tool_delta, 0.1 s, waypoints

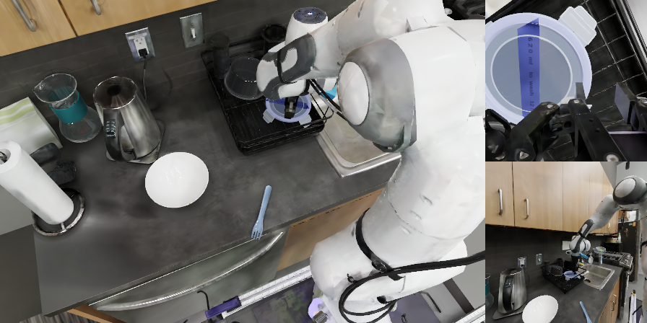R 131 817 664, -1 100 6, -17 6 -98, 35. Camera 1070, -1 86 51, 100 1 0

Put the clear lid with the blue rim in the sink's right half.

R497493530493502501499
